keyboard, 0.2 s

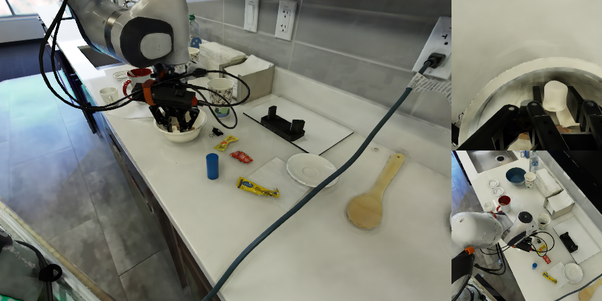R -146 375 530, -9 100 1, -98 -9 15, 29. Camera 393, 0 64 77, 100 0 0

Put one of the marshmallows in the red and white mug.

> a1
